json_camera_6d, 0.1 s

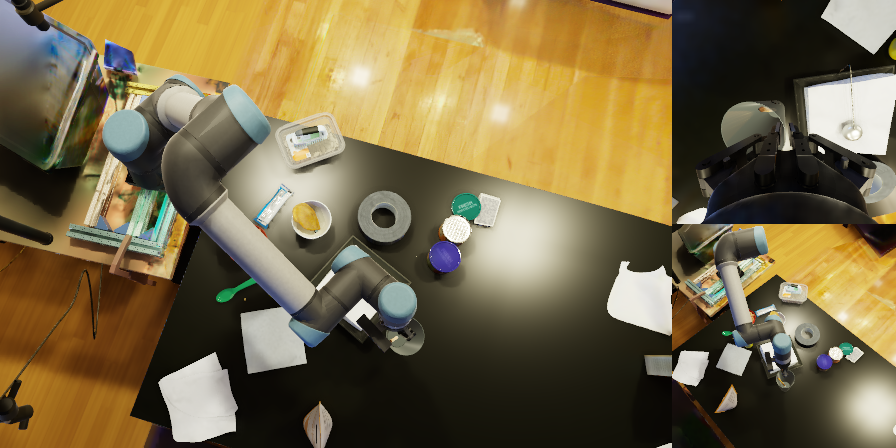R 143 248 1220, 7 33 94, -67 -69 29, 13. Camera 1405, 0 -26 -97
{"arm": {"position": [0.143, 0.248, 1.220], "rotation": [-0.741, 0.649, -0.171, -0.667, -0.686, 0.290], "gripper": 0.013}}

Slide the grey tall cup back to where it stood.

{"arm": {"position": [0.143, 0.247, 1.218], "rotation": [-0.741, 0.649, -0.171, -0.667, -0.686, 0.290], "gripper": 0.000}}
